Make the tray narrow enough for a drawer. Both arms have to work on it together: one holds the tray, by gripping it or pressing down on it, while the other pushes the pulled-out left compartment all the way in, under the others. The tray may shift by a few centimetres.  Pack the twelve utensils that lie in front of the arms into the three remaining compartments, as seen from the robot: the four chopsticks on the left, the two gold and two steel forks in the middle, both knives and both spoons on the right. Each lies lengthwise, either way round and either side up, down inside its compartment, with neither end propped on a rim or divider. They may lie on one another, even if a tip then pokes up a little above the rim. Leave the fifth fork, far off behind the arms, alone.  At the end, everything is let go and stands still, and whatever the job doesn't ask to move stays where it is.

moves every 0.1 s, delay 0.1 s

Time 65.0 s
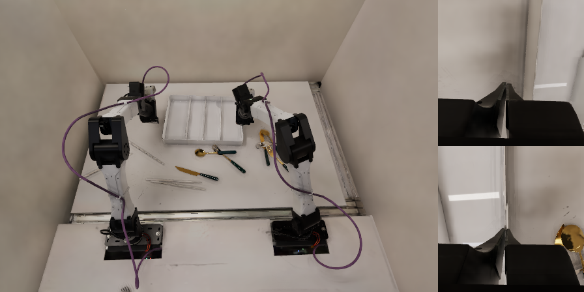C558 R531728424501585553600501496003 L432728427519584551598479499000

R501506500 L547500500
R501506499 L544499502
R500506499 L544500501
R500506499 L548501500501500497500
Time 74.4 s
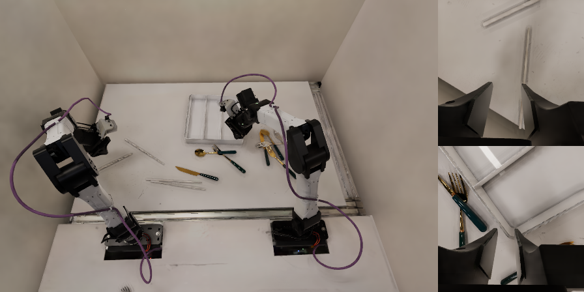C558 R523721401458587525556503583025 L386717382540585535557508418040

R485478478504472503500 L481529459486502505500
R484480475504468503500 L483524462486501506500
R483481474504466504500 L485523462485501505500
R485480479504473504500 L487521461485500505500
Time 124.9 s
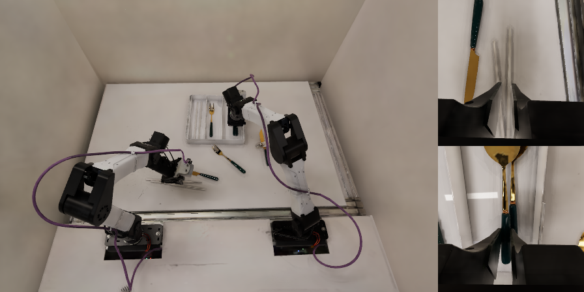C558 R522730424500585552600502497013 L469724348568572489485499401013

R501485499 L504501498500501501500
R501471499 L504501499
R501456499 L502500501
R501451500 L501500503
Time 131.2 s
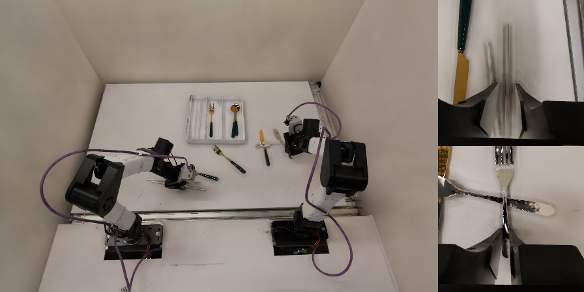C558 R581735393478579557594501535011 L471733347568573487483498401023

R500459499 L501491499
R501445504 L501491499
R502440511505501499490 L501492499
R496440514506502499490 L501492499
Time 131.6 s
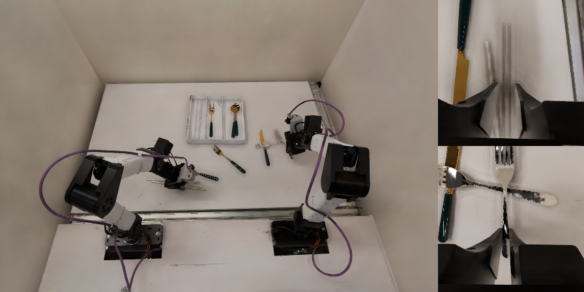C558 R581728390477582553594503535011 L471733347568573488483499401023

R489445514504503499490 L501492499
R476458517503505499490 L501493499
R466467523504507499490 L502494500
R462476525504508499490 L501497501
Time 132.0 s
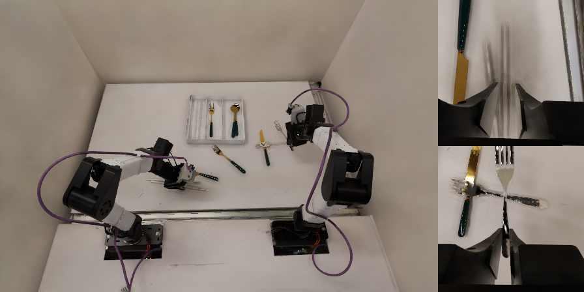C558 R577717392477582553594504535011 L471732346567573488483499401023

R463480528505511499490 L501498502
R465482532505513499490 L501498503
R465484533506513498490 L502498504
R463483535507513499490 L502498504
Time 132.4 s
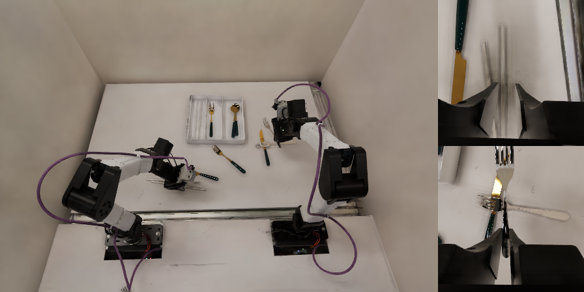C558 R563716396479583552595504532011 L471732345567573487483498401023

R462482537508514499490 L502499504
R462481538508514499490 L501501502
R461481538508514499490 L501502501
R461481536508514499490 L500503501
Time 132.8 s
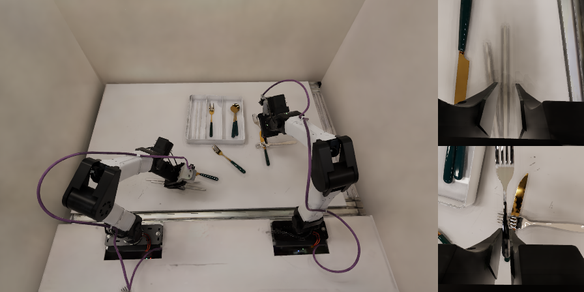C558 R552716400483583552596503526011 L471731346567573488484498401023

R462482533508514499490 L501503501
R461482532507514500490 L501504501
R461483532507514500490 L501505501
R461483532507513500490 L500506501
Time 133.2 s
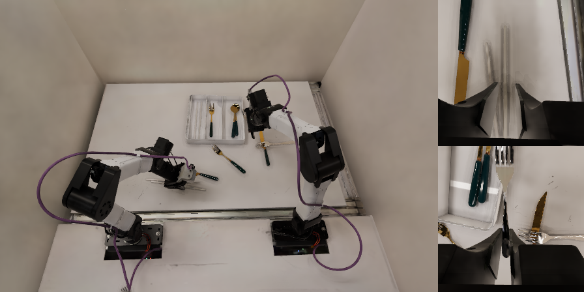C558 R537716408488583554598503518011 L471731346567573488484499401023

R460483531507513499490 L500506501
R460483529507513499490 L500507500
R460483529507513499490 L500508500
R460484528506513499490 L500509499
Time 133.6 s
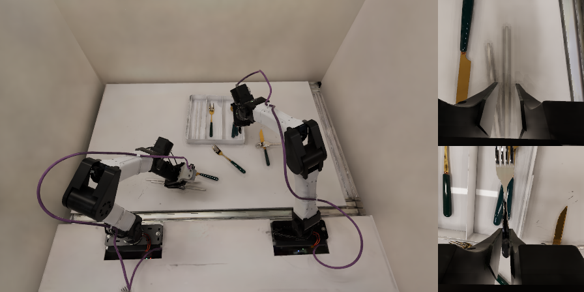C558 R524716415492583555599502512011 L471731346567573488484499401023

R461484527506513499490 L499510499
R462484526506513499490 L499510498
R463490523506511499490 L499510497
R463496522505509499490 L499511497
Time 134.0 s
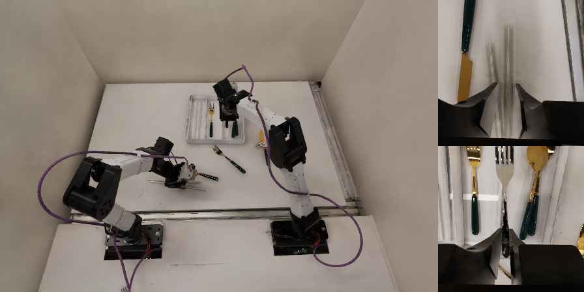C558 R510715421495582556600503505011 L471731347568573489484500401023

R471498517505508498490 L498511496
R483508512505507498490 L498511496
R495513506505506498490 L498511495
R500513506506505498490 L498511495
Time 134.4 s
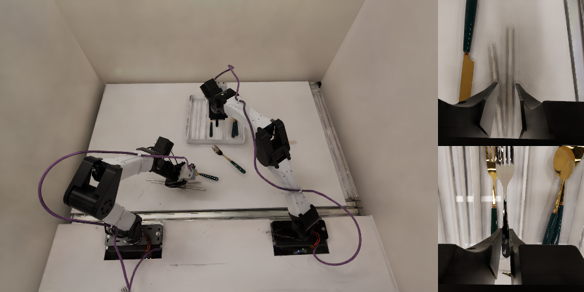C558 R501719425497583556600503502011 L472732348568573489484501401023

R498511510508505499490 L498511494
R495502514510504501490 L497511494
R493498516511504502490 L497510494
R494499515510504501490 L498507495
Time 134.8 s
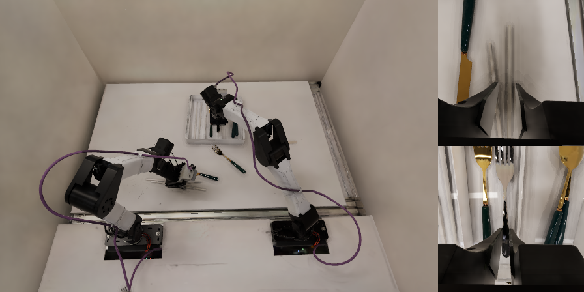C558 R503727423500585553600500500011 L471733347568573489484500401023

R494497514510504501490 L499503498
R494496514510504501490 L500501500
R495499513509504500490
R495499513509504500490
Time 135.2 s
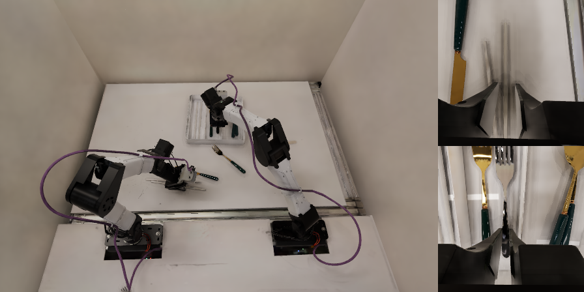C558 R503731423499584554600501500011 L471735346567573488484499401023

R495496513509504500490
R495495512509504500490
R496495511508503500490
R496495510507503500490
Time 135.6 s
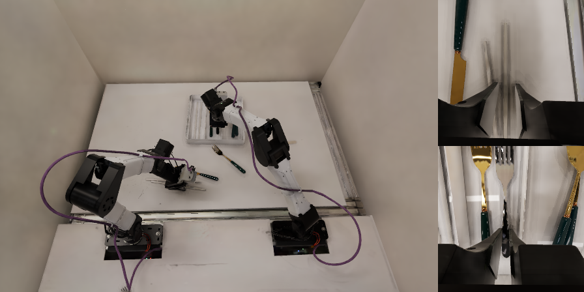C558 R502732424499583555600502500011 L471735346567573488484499401023

R496494509507503499490
R497494508506503499490
R497494508506503499490
R497494508506503499490
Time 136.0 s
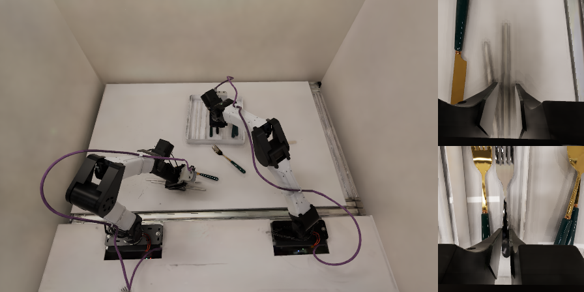C558 R502732424499583556600502499011 L471735346567573488484499401023

R496494508506503499490
R496494507505502500490
R496493506504501501490
R497492506503501501490
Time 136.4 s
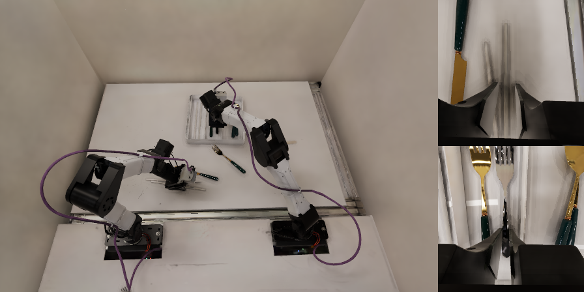C558 R502733425501581558600500498011 L471735346567573488484499401023

R498493505
R499494503
R499496501
hold
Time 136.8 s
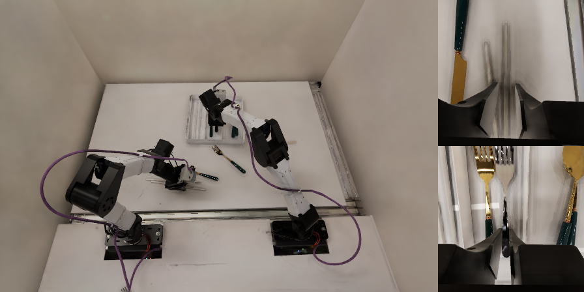C558 R501731427501580560600501497011 L471735346567573488484499401023

hold
R500499499500500500514
R500498499500500500508
R500492499500500500507 L500501500499500500477
R500485499 L500501500499500500477
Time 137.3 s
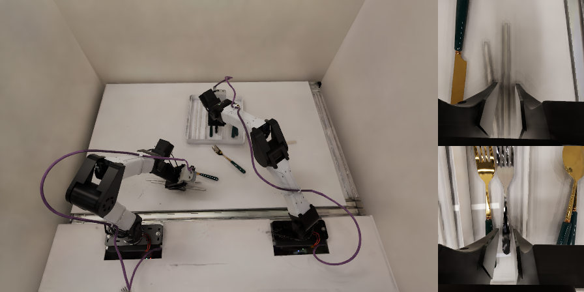C558 R501731427501580560600501497020 L471735346568573488484499401019

R501471499 L499501500500500500486
R501459498
R503461496
R504464494 L499497500
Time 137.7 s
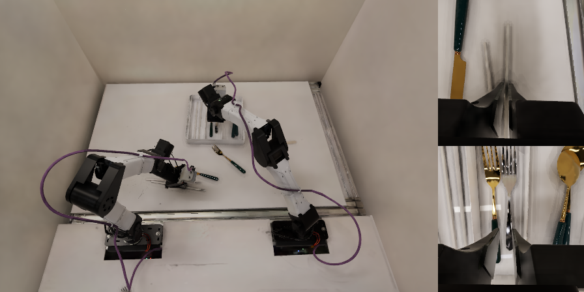C558 R500723428500578562600503497019 L471735346568572488484499401005

R506471491496499498500 L499492500
R507481489496499498500 L499477500
R506490490496498498500 L499462501
R507502489495498497500 L500459502
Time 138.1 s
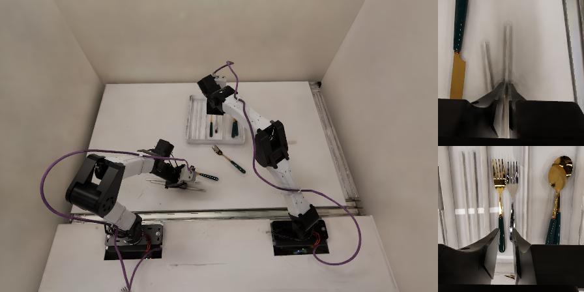C558 R500713429499577563600504497019 L471734345567573487484497401005

R509503483496495497526 L503448507502499499496
R510502478497491498526 L502447505
R510499475498489499519 L501447503
R506485475501484502500 L502446510500494499496
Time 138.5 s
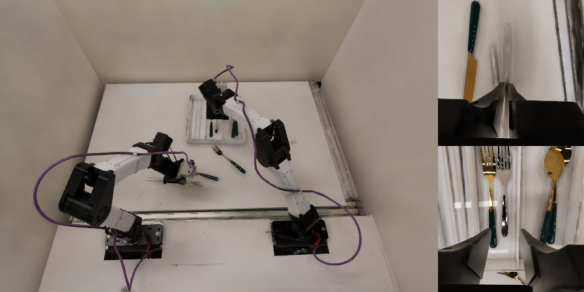C558 R503719423502581558600498499044 L471723347567573488484499401005

R503475475505481505500 L502448516499489499496
R502476478505481505500 L501456516499488499496
R503480473504478505500 L502465526499482499497
R502484471504476505500 L502473533499477499497
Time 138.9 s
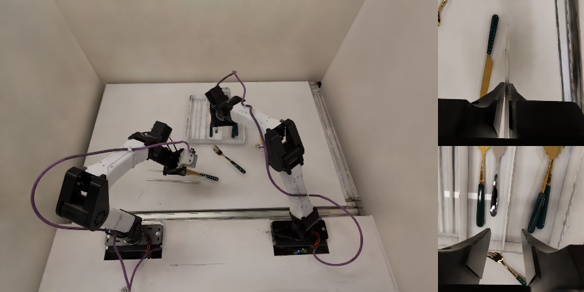C558 R507717415497582557600497510045 L472713351567574491488499401005

R507491462502473503500 L503478544500472498497
R509490459502471503500 L506480554502469498497
R507487461503470504500 L508482560503468497497
R507488461503470505500 L509481563504468497497
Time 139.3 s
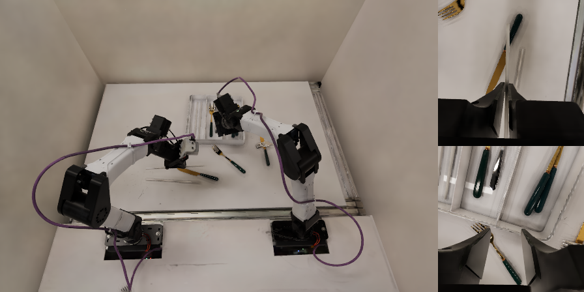C558 R511716403483582554595498532045 L472711360566575504512495401005

R507490459503470504500 L509479565505468496496
R509493458503470504500 L509477566506467496497
R511494457502471504500 L509477566506467496497
R512494457502472504500 L508476566507467496497
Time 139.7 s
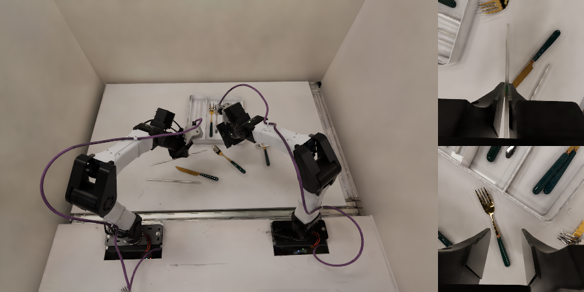C558 R515715389469582549584499554045 L474712374561577521539495408005

R511495460502478504500 L508476566507467496497
R511498460502482503500 L507475566507467496497
R508502469501488503500 L508474566508467496497
R505505477500491503500 L510473565508467496497
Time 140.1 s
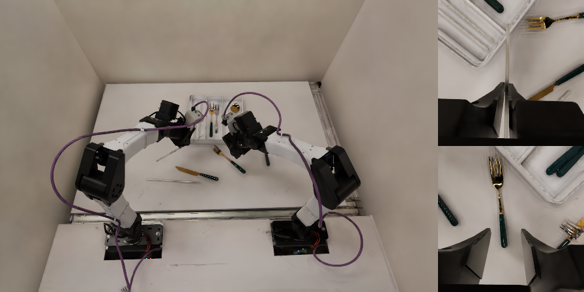C558 R521714378460581544574499568045 L473713390550578538564496423005

R501507487500494503500 L511473563508468496497
R499509492500495503500 L511473562508468496497
R498508494500495503500 L509473562508468496497
R497507495500495503500 L508473561508467496497
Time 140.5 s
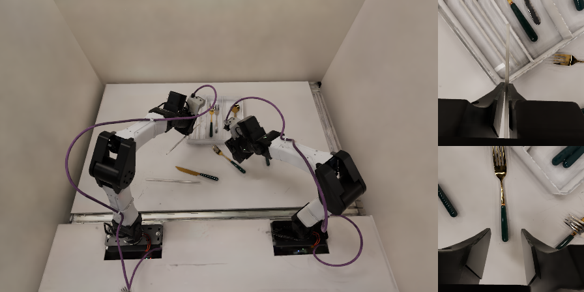C558 R522715375459581543572500569045 L475713405537578551582498443005

R497508495500496503500 L507473559508467496497
R498511494500496502500 L506474556507467496497
R499513493499496502500 L505476553506468497497
R499514493499496502500 L504477551505468497497
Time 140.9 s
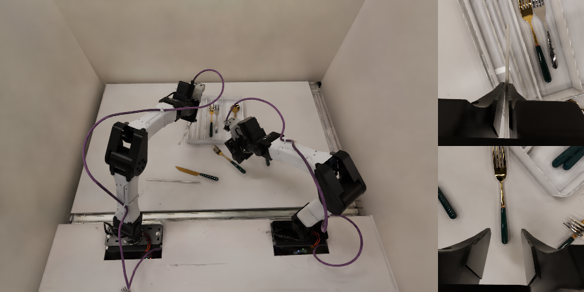C558 R522716375458580544572499570045 L477712422521576562595499468005

R499514494499496502500 L503481550504473498497
R498516494498496501500 L502485548503478498497
R498515494498496501500 L500487538503483499497
R499518494498496501500 L497502523502488499497
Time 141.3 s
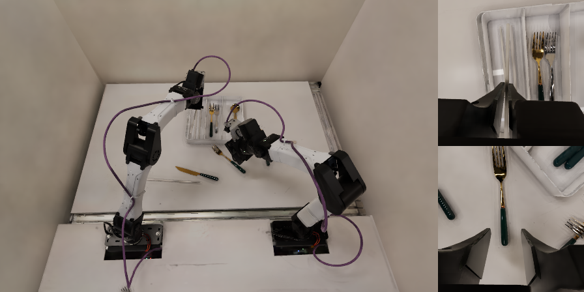C558 R522718375458579544572499570045 L479712437509574566599499488005

R499521493498496501500 L494513511502492500497
R499522492498496501500 L494517508503494499497
R499527493498496501500 L496517509505495499497
R499528493499496502500 L497514512506495498497
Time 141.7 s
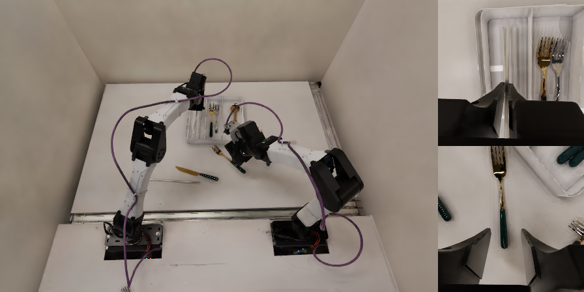C558 R522721375458580544572499570045 L479719440503577564600500494005

R498528494499496502500 L498507514507496497497
R498525495499496502500 L499500515508496497497
R497520496499496502500 L500496515509496497497
R497517496500496502500 L500496514508496497497
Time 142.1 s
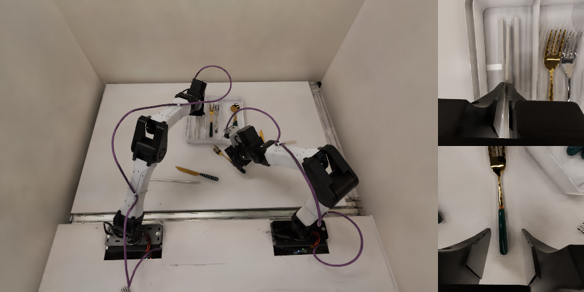C558 R522728375459580543572499570045 L479728439503577563600501495005

R498516494499496502500 L499495514507496497497
R499516493499496502500 L499495514507496497497
R499516493499496502500 L499497513507496498497
R499516493499496502500 L498498511505496498497
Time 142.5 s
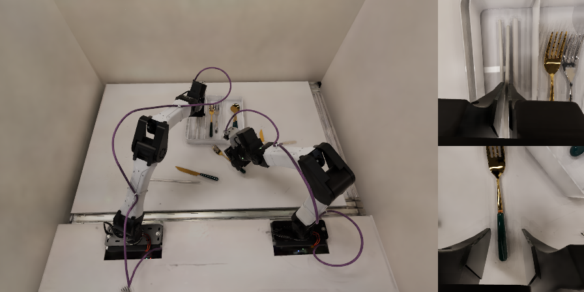C558 R522731375458580544572499570045 L479730440503576565600500495005

R499514493498496501500 L497497509504496498497
R499511492498496501500 L497496508504496499497
R500509492498496501500 L496495506503496499497
R500507492498496501500 L496495506503497499497
